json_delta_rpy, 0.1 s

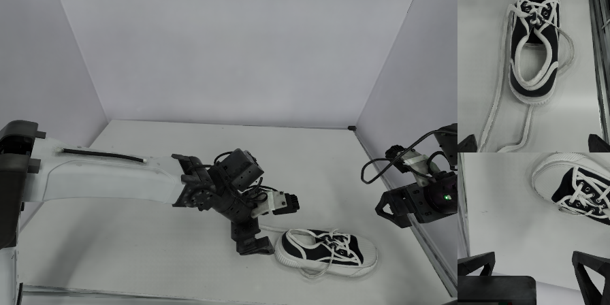R 208 -356 202, 47 7 -88, -29 95 -8, 92. L 196 -83 112, 1 -64 -77, -100 -1 -1, 92. Camera -89 3 594, 75 1 -66, 2 -100 1

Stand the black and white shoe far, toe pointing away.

{"right": {"position": {"x": 0.5, "y": -2.0, "z": 0.3}, "rotation": {"roll": 0.4, "pitch": -0.1, "yaw": -0.8}, "grip": 1.00}, "left": {"position": {"x": -0.1, "y": -1.7, "z": -1.4}, "grip": 1.00}}
